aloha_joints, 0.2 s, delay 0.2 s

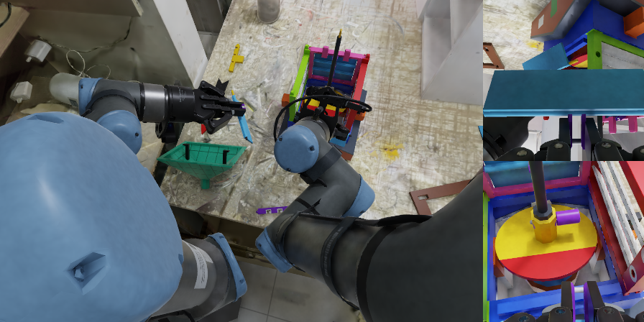R joints -34 -116 -132 -5 50 63, 524 -18 167, 67 -17 -73, -24 -97 0, 13. L joints -50 -88 -138 -67 34 -67, 454 181 280, 37 -77 -52, 89 46 -4, 13. Camera 91 7 885, 36 21 -91, 23 -96 -13
[-0.869, -1.534, -2.401, -1.167, 0.599, -1.177, 0.14, -0.589, -2.020, -2.296, -0.092, 0.868, 1.105, 0.14]

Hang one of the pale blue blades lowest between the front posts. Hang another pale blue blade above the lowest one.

[-0.880, -1.552, -2.422, -1.151, 0.543, -1.175, 0.00, -0.607, -2.040, -2.277, -0.075, 0.873, 1.083, 0.00]
